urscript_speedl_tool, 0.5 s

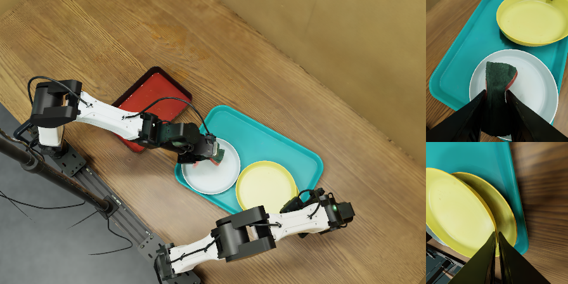R 212 1256 181, -27 93 24, 59 36 -72, 2. L -25 1229 363, 64 77 -1, -11 8 -99, 33. Camera 1301, 0 95 31, 100 0 0

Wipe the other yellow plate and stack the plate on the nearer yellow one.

speedl(in_tool([-0.002, 0.006, 0.013, 0.01, 0.00, 0.00]), a=5) # right
rq_move(255) # right
speedl(in_tool([0.001, -0.001, 0.001, 0.01, 0.00, 0.00]), a=5) # left
rq_move(255) # left
